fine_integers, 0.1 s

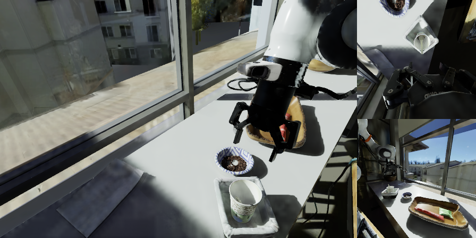R 403 178 291, 8 36 -93, -98 20 -1, 88. Camera 333 566 645, 48 -67 -56, -83 -55 -7
40315,17813,29059,-17851,21911,3347,8780

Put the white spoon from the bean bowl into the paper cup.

40093,17394,29192,-17871,22100,3215,8780
